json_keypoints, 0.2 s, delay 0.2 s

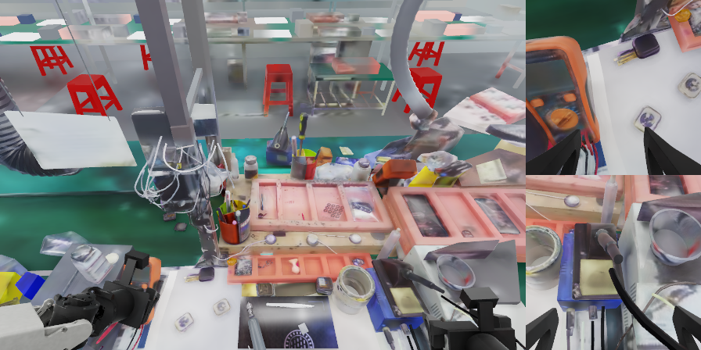R 360 -319 221, 79 -9 -61, 0 -99 14, 89. L 419 337 169, 55 -13 -83, -26 -97 -2, 50. Base. Camera 158 60 789, 74 1 -67, 1 -100 0
{"right": {"points": [265.4, -308.3, 294.3, 359.8, -264.6, 213.3, 359.9, -372.5, 228.6]}, "left": {"points": [353.6, 352.1, 268.8, 410.1, 303.0, 168.8, 428.0, 370.3, 170.1]}, "base": [0.0, 0.0, 0.000]}

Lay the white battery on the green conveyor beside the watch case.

{"right": {"points": [265.4, -308.1, 294.3, 359.9, -264.6, 213.4, 359.8, -372.6, 228.6]}, "left": {"points": [335.8, 316.9, 266.1, 386.7, 262.3, 165.8, 410.8, 328.3, 166.8]}}
